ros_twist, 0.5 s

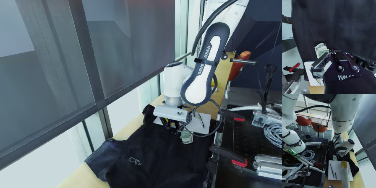R 538 51 45, 0 0 -100, 99 13 0, 31. Camera 318 568 515, 56 -72 -41, -81 -58 -9

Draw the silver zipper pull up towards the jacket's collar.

twist: {linear: {x: 0.002, y: 0.001, z: -0.001}, angular: {x: 0.01, y: 0.00, z: 0.02}}
gripper: {position: 0.000}
